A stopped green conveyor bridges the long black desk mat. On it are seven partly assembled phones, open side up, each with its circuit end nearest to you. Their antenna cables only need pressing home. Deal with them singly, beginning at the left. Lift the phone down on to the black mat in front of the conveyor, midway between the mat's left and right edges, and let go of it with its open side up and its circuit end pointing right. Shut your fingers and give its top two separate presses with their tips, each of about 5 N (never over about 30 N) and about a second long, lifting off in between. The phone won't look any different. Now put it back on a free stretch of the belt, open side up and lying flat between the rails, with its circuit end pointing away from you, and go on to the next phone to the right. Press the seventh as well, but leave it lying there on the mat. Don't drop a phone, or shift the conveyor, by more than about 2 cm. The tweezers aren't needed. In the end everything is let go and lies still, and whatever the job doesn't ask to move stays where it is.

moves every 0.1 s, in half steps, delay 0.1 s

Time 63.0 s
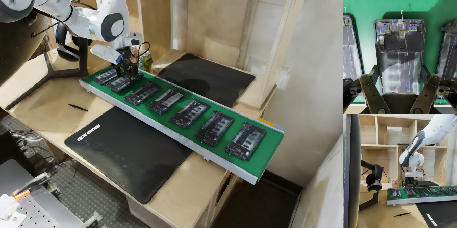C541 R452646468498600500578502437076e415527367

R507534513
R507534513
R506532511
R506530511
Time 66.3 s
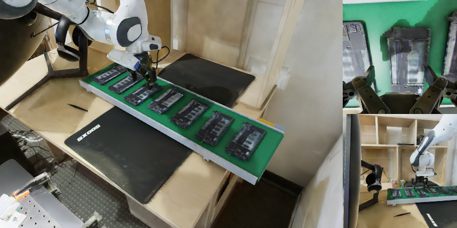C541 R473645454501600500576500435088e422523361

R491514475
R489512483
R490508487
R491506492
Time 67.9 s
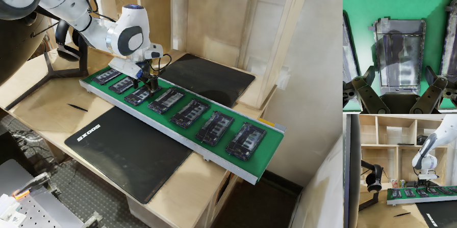C541 R473651450500600500577500436088e423523361

R497500497
hold
R503498497
R503498497
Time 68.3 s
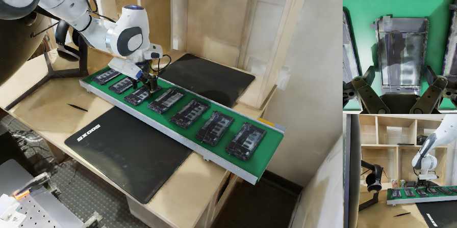C541 R472651450499600500577500437088e423523361

hold
hold
hold
hold
R499498499500502500460
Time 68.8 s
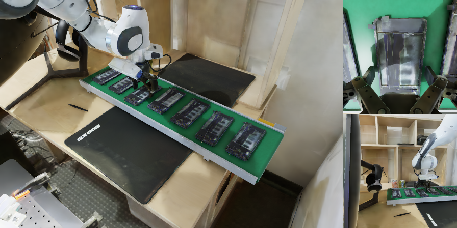C541 R473651450500600500577500436088e423523361

R499498499500502500460
R499498499500502500460
R499498499500502500460
R499498499500502500460
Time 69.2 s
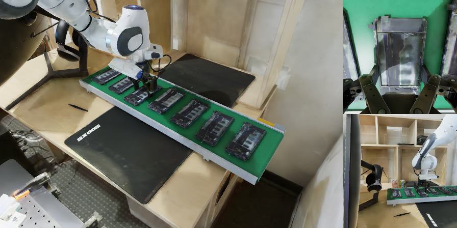C541 R473651450500600500577500436076e423523361

R499496499500502500460
R499486499
R499474499
R497458492500496500490
R497444483500488500490
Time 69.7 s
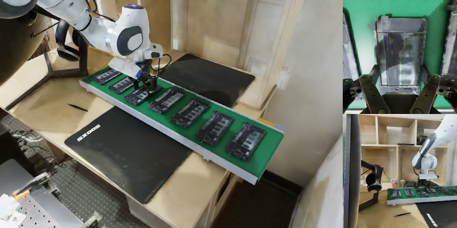C541 R473650450500600500577500436076e422522361

R491452458497470500490
R488464432497454500490
R485478398497430500490
R485488376497412500490
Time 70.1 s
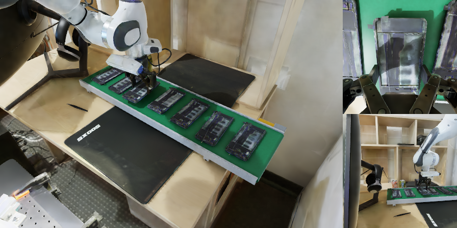C541 R472644446500600501585500448076e421517357

R482490359500398500490
R478488352500392500490
R473484350501388499490
R472480352501386499490
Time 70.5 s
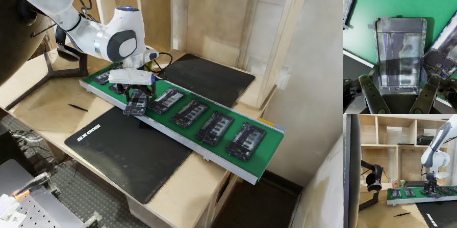C541 R470645426499600499600501494076e422508347

R470484353503386497490
R473488356504386499490
R478508371504396499490
R482526387503406497490
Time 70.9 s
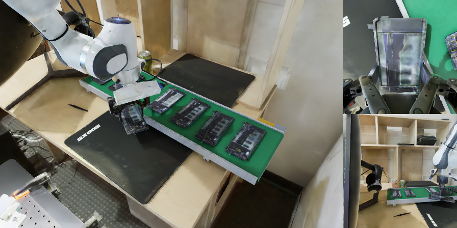C541 R465646404498600499588502547076e421500335

R488542418503426497490
R491554446503444497490
R497552477503464497490
R503550500503476497490
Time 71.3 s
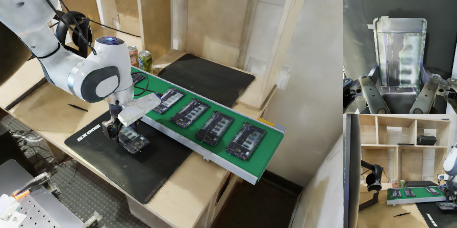C541 R462653389499600498567502574076e422498331

R509542514504486499490
R513536518504490499490
R516526518504492499490
R519520518503492497490
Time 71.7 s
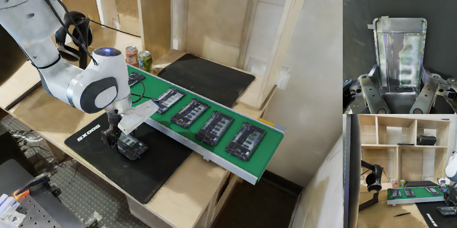C541 R461659387499600499563502578076e424500333

R521514518501494499490
R521512518501494499490
R520512520501494499490
R521512521503494497490
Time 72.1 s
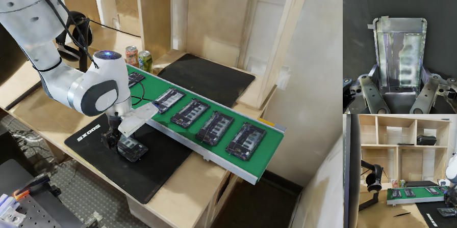C541 R460660387499600499562502578076e425501334

R521510521503494497490
R520510522503494497490
R520508522
R520506522
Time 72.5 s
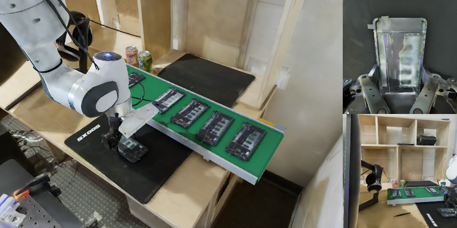C541 R461661387499600499562501578076e426502334

R520506522
R517506520
R513506513
R506504506
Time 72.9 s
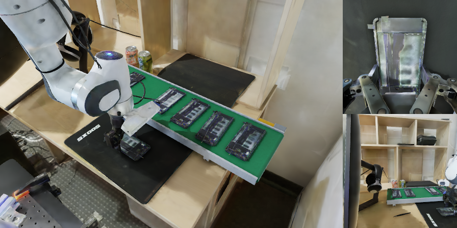C541 R462661389500600500560500580076e427503335

hold
hold
R497498500
R497498500
R497498500
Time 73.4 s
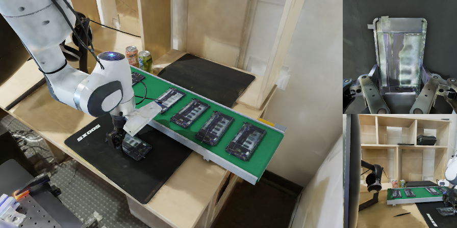C541 R463662390500600500560500580076e428503336

R497498500
R497498500
R497498500
R497498500
R497498500
hold
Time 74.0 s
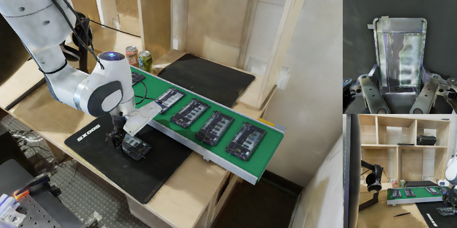C541 R463662390500600500560500580076e428503335

hold
hold
R500498497500502500514
R501498499500502500513
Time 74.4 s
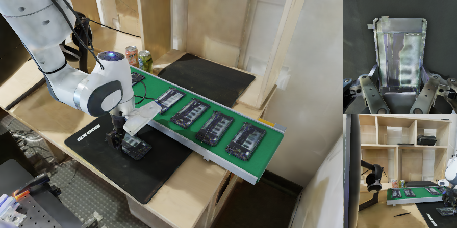C541 R463662390500600500560500580076e428503335

R501482499500502500513
R501468499500502500507
R500464500500518500500
R497466497499536501500
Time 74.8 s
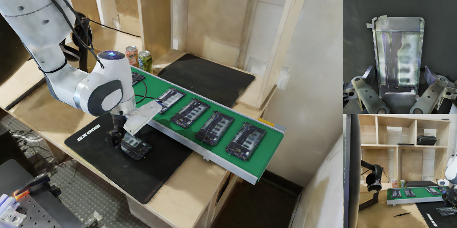C541 R464661391501600501561499579088e428503335

R491478492497576503500
R487488490496608504500
R486492492496632504500
R487494493496646504500
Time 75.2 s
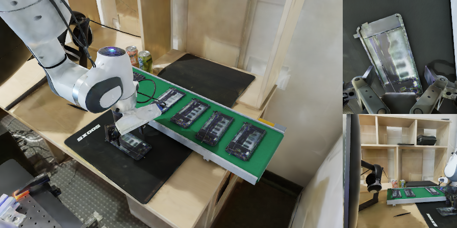C541 R465658391501600502586498550088e426502334

R487492496496652504500
R490492496497654503500
R491492497497634503500
R491492497497614503500
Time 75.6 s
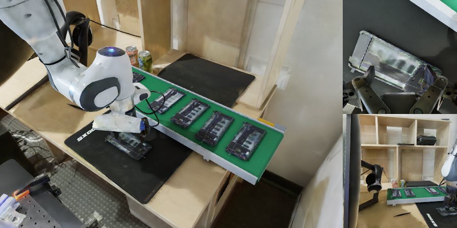C541 R465658391501600501597500476088e422502338

R491492497497574503500
R493492496497542503500
R493494496497520503500
R493494496497510503500
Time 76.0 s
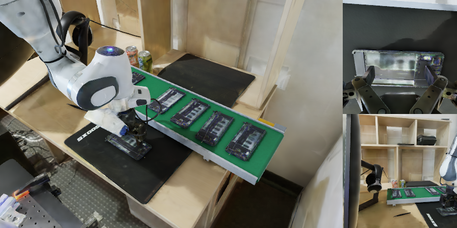C541 R465658391501600501582500442088e419502339

R491494497497506503500
R489494497
R492494500
R496494499
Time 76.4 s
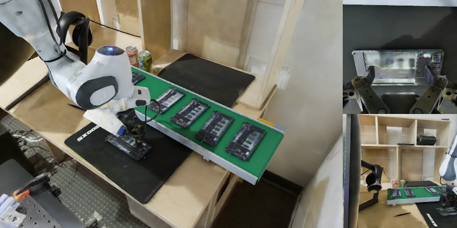C541 R464658391501600500580500439088e418501340

hold
hold
hold
hold
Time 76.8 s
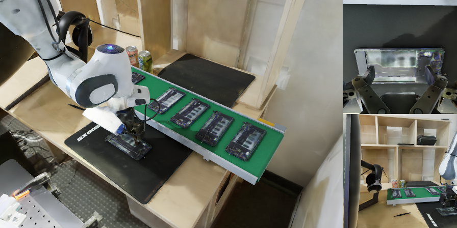C541 R464657391500600500579500439088e418501339

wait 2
R500504500500498500460
R500504500500498500460
R500504500500498500460
R500506500500498500460
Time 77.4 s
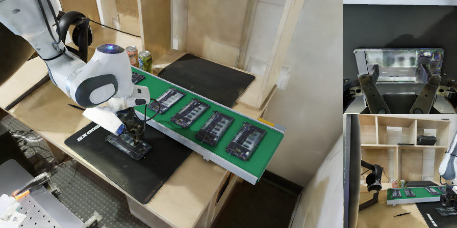C541 R464657391500600500579500439072e418501339

R500506500500498500460
R500508500500498500460
R500510500500500500460
R500510500500500500461
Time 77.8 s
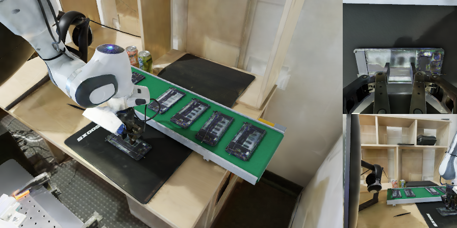C541 R464657391500600500580500440035e418501339

R501512501500500500470
R501514501500500500479
R501514501501500499488
R500514500
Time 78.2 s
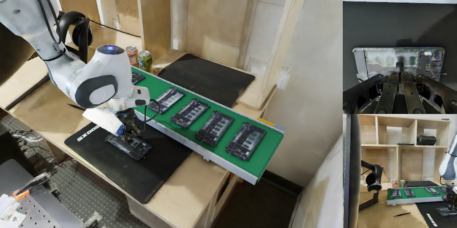C541 R464658390500600499580500440001e418501339

R500512500
R501512501
R501510501
R501510501
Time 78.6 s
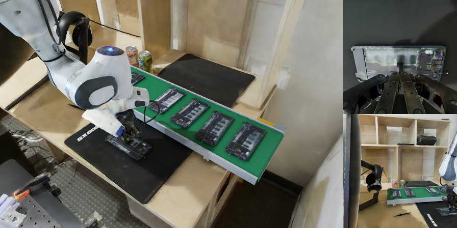C541 R463658390499600499580500440000e418501340

R503510503
R503508506
R503508506
R503508506
R503508506
R503508506
R503508506
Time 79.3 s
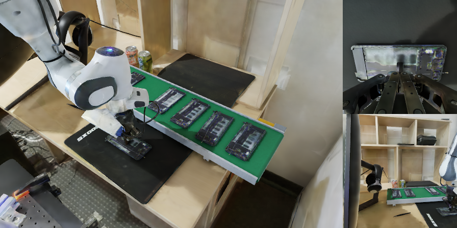C541 R463659389499600499580500440000e418501339

R503508506
R503508506
R503508506
R503508506
R503508506
R504508504
R506486508
R509464511
R509470511
R507480510
R504496504
R503508500
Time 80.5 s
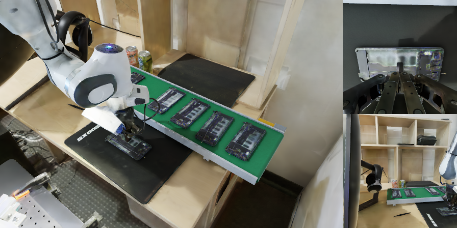C541 R464656391500600500580500440000e417500338

R503508500
R503508500
R503506500
R503506503
R503504503
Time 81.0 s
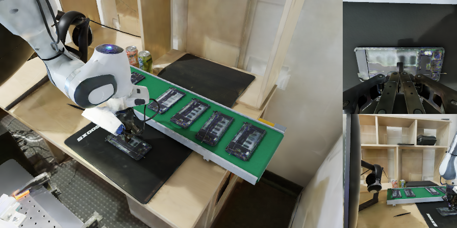C541 R464657391500600500580500440000e418501339

R504502504
R504502504
R504500504
R504500504
R504500504
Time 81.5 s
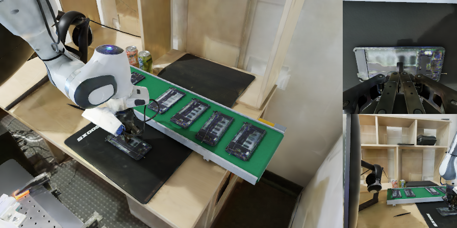C541 R464657390500600500580500440000e418501339

R503502503
hold
hold
hold
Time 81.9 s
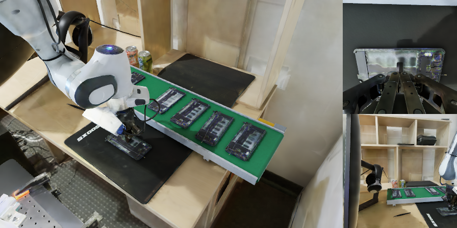C541 R464657391500600500580500440000e418501339

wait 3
R500502500
R500506500
R500508500
R500510500
R499508499
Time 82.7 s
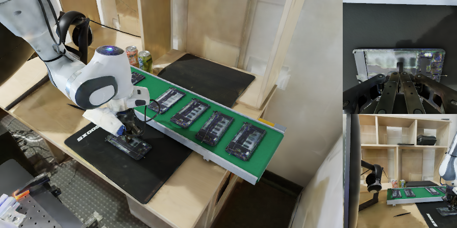C541 R464658391500600500580500440000e418501340

R499508499
R497506497
R496508496
R496508496
R494508494
R494508494
R494508494
R494508494
R494508494
R494508494
R494508494
R494508494
R494508494
R494508494
R494508494
R494508494
R494508494
R494508494
R497486497
R500466500
R500472500
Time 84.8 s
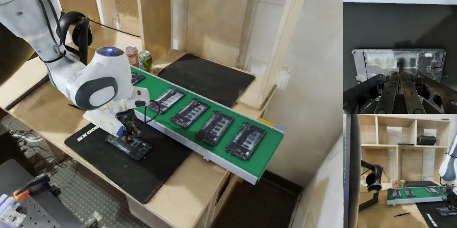C541 R464658391501600500580500440000e419502340

R500478500
R497490497
R497500494
R497500494
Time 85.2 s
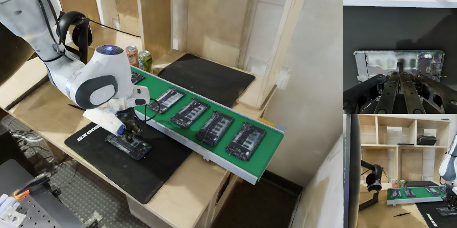C541 R464658391501600501580500440000e418501339

R497498494
R499498496
R497496497
R497496497
R497496497
R497496497
R497496497
R497496497
R497496497
R497496497
R497496497
R497496497
R497496500
R497496500
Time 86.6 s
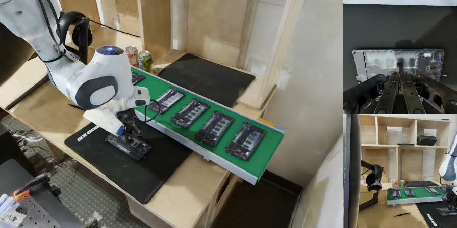C541 R464658391501600500580499440000e418501340

R499496501
R499496501
hold
hold
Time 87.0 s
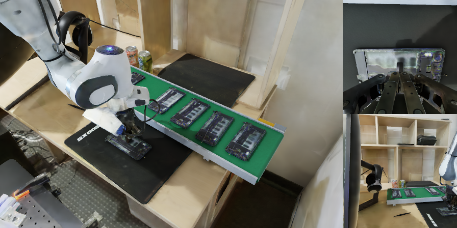C541 R464658391500600500580500439000e418501339

hold
hold
hold
R500498497499524501540
R499498496499550501540
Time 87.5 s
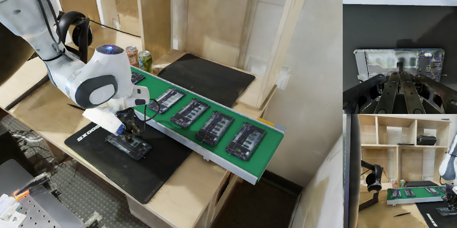C541 R464657391500600500579500439001e418501339

R496498496500590500540
R494500497500620500540
R493504499500638500540
R493508499499646499540
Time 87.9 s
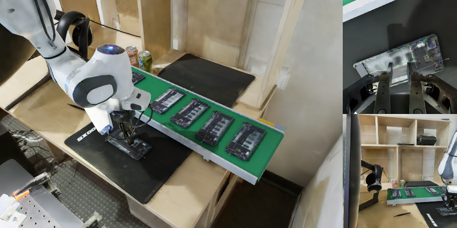C541 R464657390499600500545501411033e415501340

R497512497499648499540
R499518496496648499540
R503524494496626499533
R506530494496604499525
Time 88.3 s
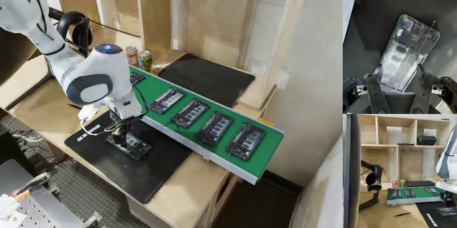C541 R463656391499600501473501404067e411501342

R510532496496566499516
R513532496496538496507
R516530498496520496500
R516526501496512496500
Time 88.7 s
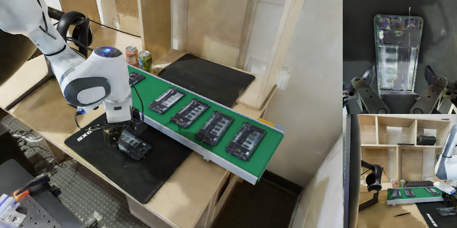C541 R462658390498600501443500418088e409502345

R517522503499508496500
R516520504499506496500
R516518504499504496500
R516518504
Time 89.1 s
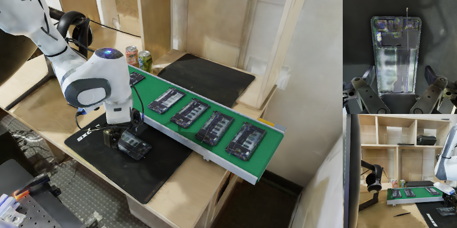C541 R462659389498600501441499419088e409503346

R516518504
R514516503
R511514503
R509508503
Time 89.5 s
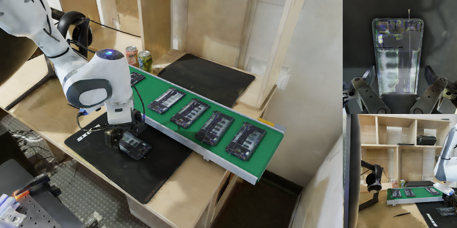C541 R463661389499600500440499420088e410504347

R503504503
hold
R500496500
R500494500
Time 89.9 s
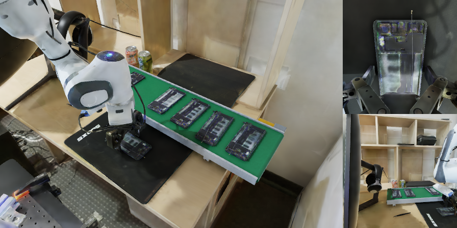C541 R464662390500600499440500420088e410505349

R499494499
R497496500
R497496500
R497496500
R497496500
R499496499
R499494499500500500460
R499496499500500500460
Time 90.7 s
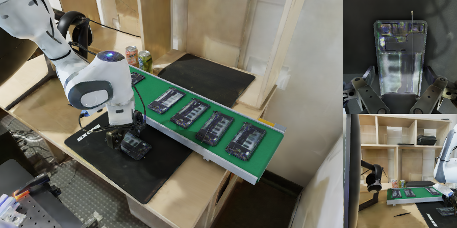C541 R464662390500600500440500420087e410505349

R497496497500500500460
R497498497500500500460
R496498496499500501460
R496498496499500501460
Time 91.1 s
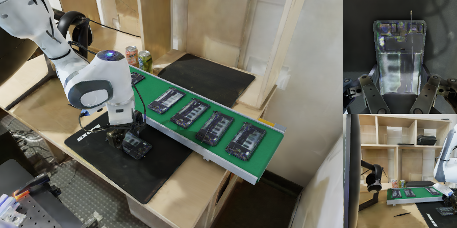C541 R464662390500600500440500420076e410505348

R496498496
R497498497
R497498497
hold
hold
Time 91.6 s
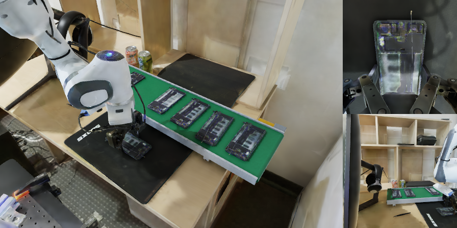C541 R464662390500600500440500420076e410505348

hold
hold
hold
R501484499
R500470500
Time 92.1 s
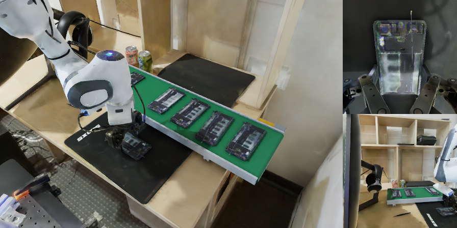C541 R464661390500600499440499420076e410504348

R501440510500494500490
R499416521501486499490
R500404548503470500490
R502402569503454500490
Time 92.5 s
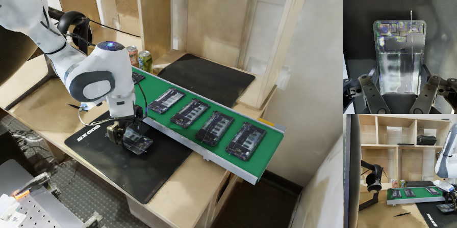C541 R465654391500600498444499417076e408501344

R509428602501432501490
R521454627501414501490
R530484650500400500490
R535506661499392499490
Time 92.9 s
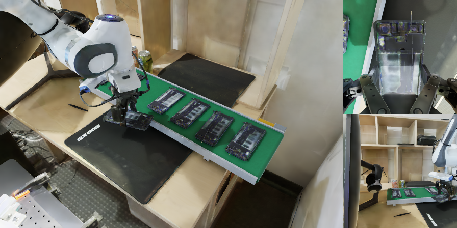C541 R465641404500600501473500404076e407498339

R541524667497386497490
R545536671496384499490
R544540669496388499490
R544542669497390500490
